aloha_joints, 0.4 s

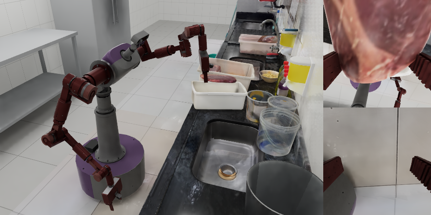R joints 117 -76 -87 -76 17 51 -8, 302 -407 -604, 12 0 -99, 2 -100 1, 92. L joints -69 99 -10 -46 -94 109 -78, 722 69 194, 13 5 -99, 36 -93 0, 77. Base. Camera 1057 -1392 827, -34 80 -50, 92 39 0
[-1.205, 1.734, -0.182, -0.799, -1.643, 1.896, -1.358, 0.84, 2.042, -1.326, -1.526, -1.329, 0.302, 0.898, -0.147, 1.00, 0.000, 0.000, 0.000]

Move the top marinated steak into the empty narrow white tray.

[-1.145, 1.714, -0.179, -0.812, -1.643, 1.867, -1.364, 0.41, 2.042, -1.326, -1.525, -1.329, 0.302, 0.898, -0.147, 1.00, 0.000, 0.000, 0.000]
